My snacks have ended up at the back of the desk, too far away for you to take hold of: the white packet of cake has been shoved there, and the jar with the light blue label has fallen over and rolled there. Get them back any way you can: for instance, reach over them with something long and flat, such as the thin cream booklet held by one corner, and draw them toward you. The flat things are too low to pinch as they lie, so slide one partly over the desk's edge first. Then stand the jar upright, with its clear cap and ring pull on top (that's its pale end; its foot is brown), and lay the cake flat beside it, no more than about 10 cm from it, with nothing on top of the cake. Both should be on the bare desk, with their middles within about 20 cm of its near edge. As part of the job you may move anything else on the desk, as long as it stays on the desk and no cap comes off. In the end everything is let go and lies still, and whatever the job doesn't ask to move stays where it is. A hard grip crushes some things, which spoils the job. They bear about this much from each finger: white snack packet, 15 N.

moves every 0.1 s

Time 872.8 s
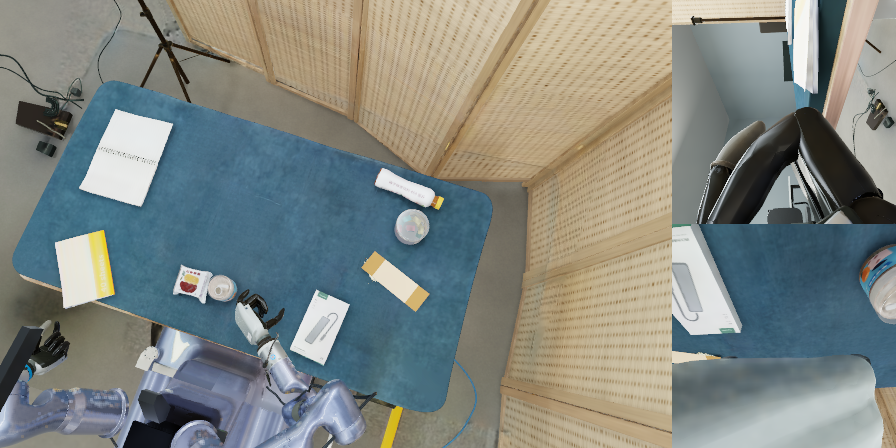C576 R447804277526584548412500548098e498721217 L288833265491503600496600497032e277725199

hold
hold
hold
hold
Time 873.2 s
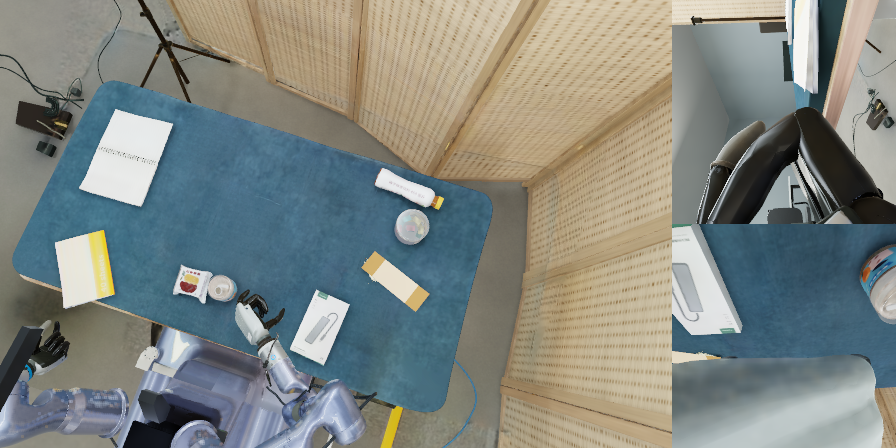C576 R447804277526584548412500548098e498721217 L288833265491503600496600497032e277725199

hold
hold
hold
hold
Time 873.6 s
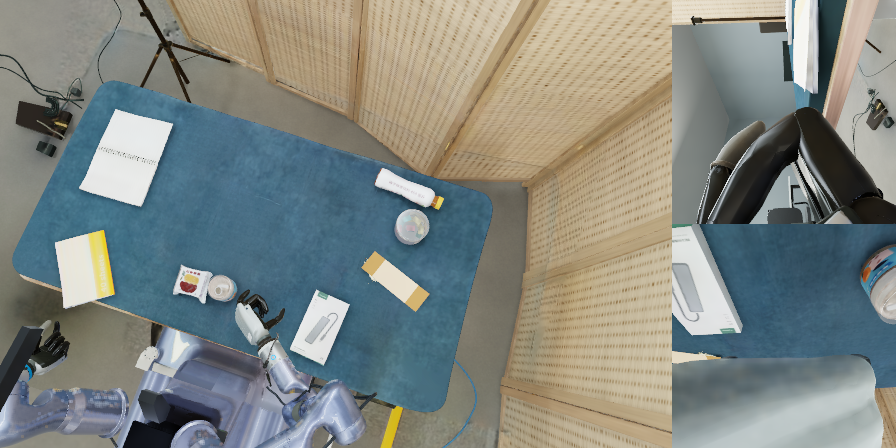C576 R447804277526584548412500548098e498721217 L288833265491503600496600497032e277725199

hold
hold
hold
hold
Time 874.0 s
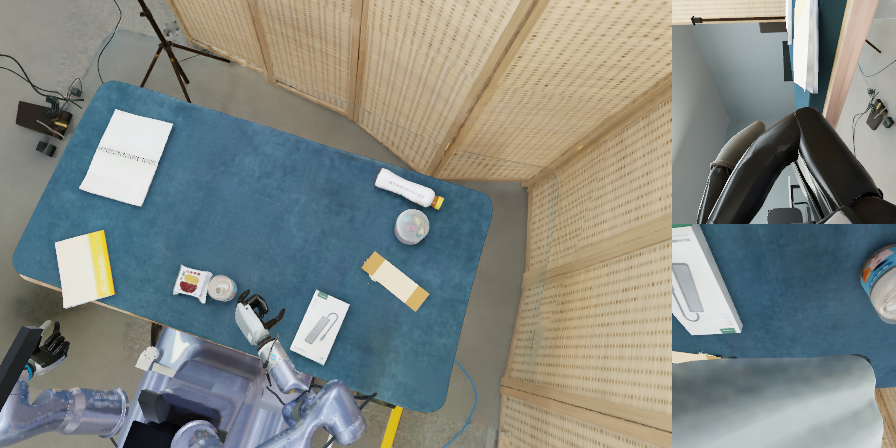C576 R447804277526584548412500548098e498721217 L288833265491503600496600497032e277725199

done
